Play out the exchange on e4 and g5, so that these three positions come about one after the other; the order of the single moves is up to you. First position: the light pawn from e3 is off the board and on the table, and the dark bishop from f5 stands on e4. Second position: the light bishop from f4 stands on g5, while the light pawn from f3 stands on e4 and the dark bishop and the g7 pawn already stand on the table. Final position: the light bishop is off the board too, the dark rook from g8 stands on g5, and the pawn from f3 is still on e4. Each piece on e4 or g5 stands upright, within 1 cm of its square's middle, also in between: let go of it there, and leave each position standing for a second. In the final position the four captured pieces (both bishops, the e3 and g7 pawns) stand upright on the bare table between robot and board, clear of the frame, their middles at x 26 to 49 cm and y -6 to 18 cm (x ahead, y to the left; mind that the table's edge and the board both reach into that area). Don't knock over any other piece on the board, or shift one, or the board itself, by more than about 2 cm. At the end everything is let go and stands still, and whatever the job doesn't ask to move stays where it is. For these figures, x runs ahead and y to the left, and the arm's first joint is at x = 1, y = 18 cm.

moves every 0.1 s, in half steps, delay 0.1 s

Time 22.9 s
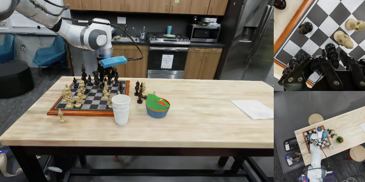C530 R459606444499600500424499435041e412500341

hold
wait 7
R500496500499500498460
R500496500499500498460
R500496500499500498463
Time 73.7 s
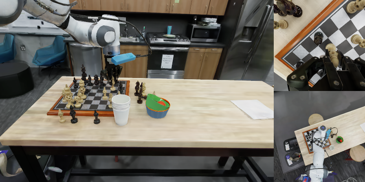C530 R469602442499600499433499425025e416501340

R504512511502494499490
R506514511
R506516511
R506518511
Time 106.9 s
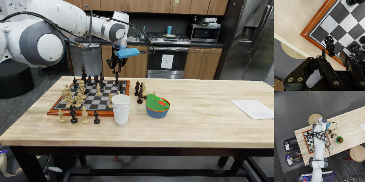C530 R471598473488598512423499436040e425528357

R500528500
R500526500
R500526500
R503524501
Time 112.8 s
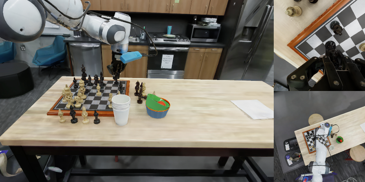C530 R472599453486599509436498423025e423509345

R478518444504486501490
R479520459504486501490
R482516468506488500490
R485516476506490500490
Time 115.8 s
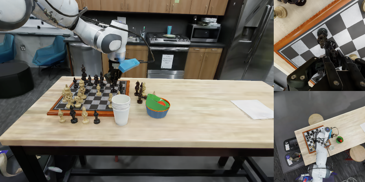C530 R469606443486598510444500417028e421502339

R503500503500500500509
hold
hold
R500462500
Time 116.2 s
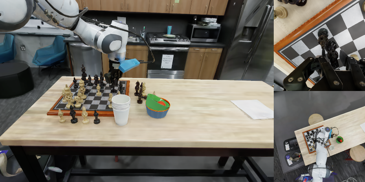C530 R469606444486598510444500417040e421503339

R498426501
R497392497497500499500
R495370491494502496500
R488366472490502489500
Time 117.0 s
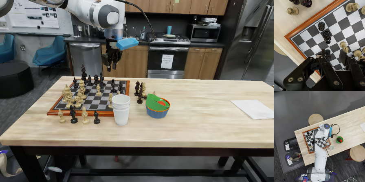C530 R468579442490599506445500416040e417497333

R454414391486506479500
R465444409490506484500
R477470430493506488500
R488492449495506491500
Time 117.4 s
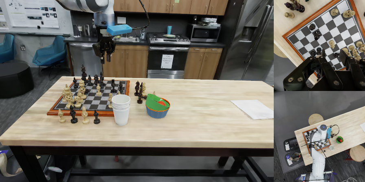C530 R462566433497600502445500416040e411490326

R495506463495504493500
R499508473495504493500
R500504477495504493500
R498500484498504494500
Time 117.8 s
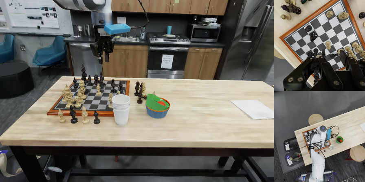C530 R462566430498600500445499417040e409488323

R498496488
R498496494
hold
hold
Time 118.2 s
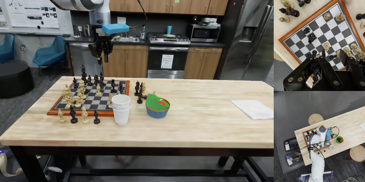C530 R461566428500600499444499417040e408487321

R503502503
R502502506
R502502506
R502502506
R502502506
R502502506
R502502506
R502502506
R502502506
R501500504
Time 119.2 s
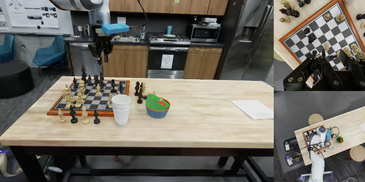C530 R461566427500600500443500418040e408487321

R501498504
R501498504
R501498504
hold
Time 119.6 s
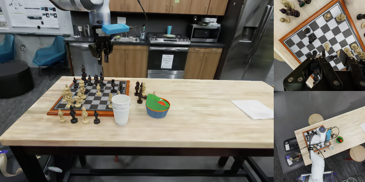C530 R461566428500600500443500418040e408487321

hold
hold
hold
hold
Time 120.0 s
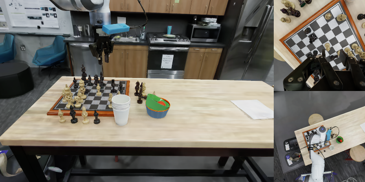C530 R462566428500600500443500418040e408487321

done
